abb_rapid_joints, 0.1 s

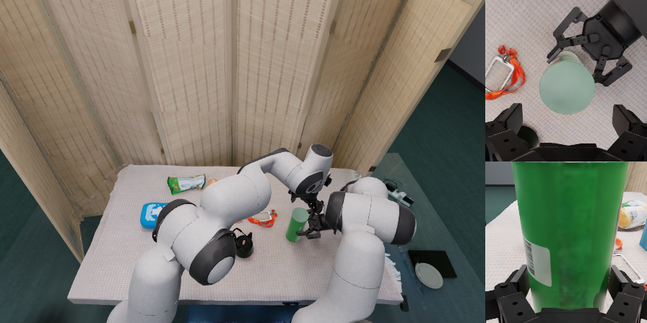R joints -12 36 -17 -120 64 85 153, 457 -254 107, -1 97 -26, 100 1 1, 69. L joints -33 24 -18 -91 7 114 -51, 452 -246 270, -1 0 -100, -72 -70 1, 85. Camera -96 21 1134, 68 -2 -73, -1 -100 2
T_ROB_R: MoveAbsJ [-11.9,36.2,-17.1,-119.8,64.3,84.7,153.1], vmax, fine, tool0;
T_ROB_R: g_MoveTo 69.4;
T_ROB_L: MoveAbsJ [-33.0,24.3,-17.7,-91.0,7.2,113.7,-51.1], vmax, fine, tool0;
T_ROB_L: g_MoveTo 84.9;

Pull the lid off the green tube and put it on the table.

T_ROB_R: g_MoveTo 29.3;
T_ROB_L: MoveAbsJ [-33.3,27.0,-17.2,-93.0,8.4,118.5,-51.8], vmax, fine, tool0;
T_ROB_L: g_MoveTo 85.0;
